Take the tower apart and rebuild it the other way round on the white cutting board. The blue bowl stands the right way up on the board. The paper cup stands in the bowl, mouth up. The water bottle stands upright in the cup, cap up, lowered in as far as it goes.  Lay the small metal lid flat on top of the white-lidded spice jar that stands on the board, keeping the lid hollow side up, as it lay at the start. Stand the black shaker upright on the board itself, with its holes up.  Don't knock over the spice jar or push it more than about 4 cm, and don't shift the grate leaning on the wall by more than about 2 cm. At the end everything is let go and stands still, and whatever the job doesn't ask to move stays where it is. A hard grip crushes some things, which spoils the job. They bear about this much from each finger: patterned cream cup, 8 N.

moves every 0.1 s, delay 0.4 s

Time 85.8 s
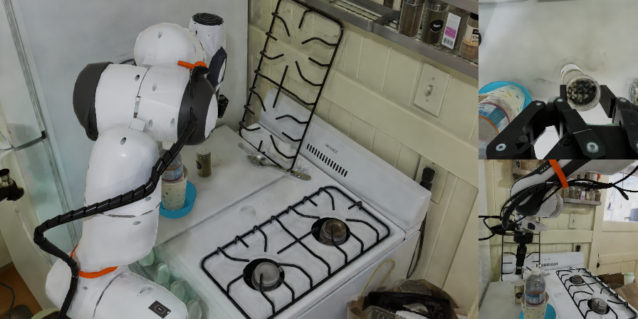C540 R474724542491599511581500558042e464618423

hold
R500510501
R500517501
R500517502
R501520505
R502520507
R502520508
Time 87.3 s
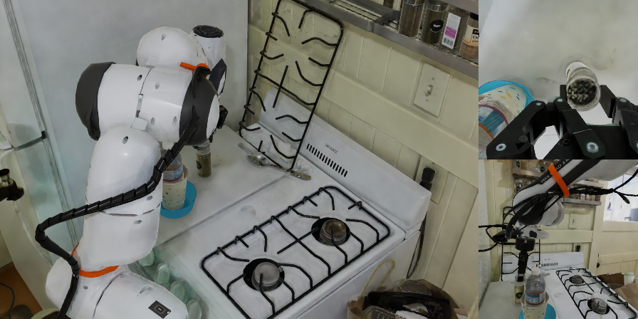C540 R473731540491599510581502558042e464618424

R502508509
R502507509
R502506508
R502505506
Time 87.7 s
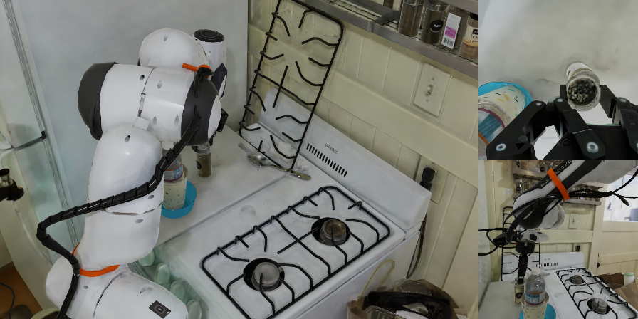C540 R473733540490599510581502558042e465619425

R502502505
R502500504
R501500502
hold
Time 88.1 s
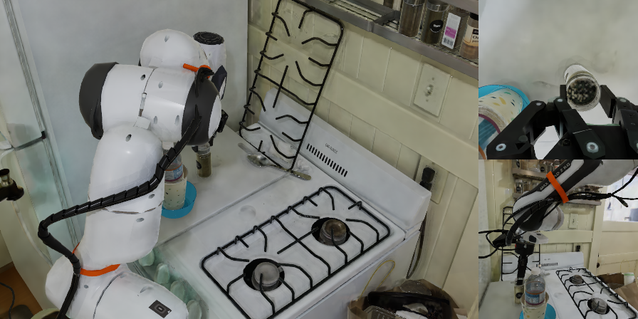C540 R474735541491599511581501558042e465620426

hold
hold
hold
R500499499499500500516
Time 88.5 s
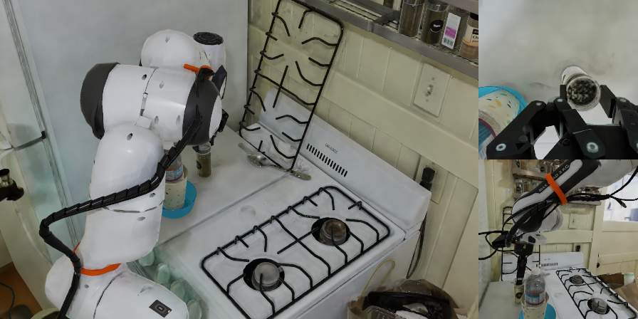C540 R474735542491599512581500559042e465620427

R500498499499500500516
R500485499499500500540
R499471499499501500536
R499460498499501500527
R498451496500500500518
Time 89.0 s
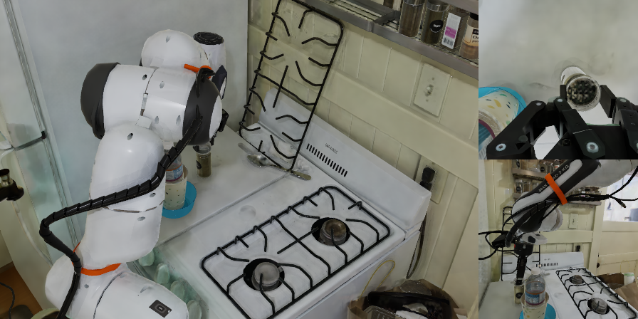C540 R474735542492599512581500559047e465620427

R497461493500500500508
R496474491
R494487491
R494494491
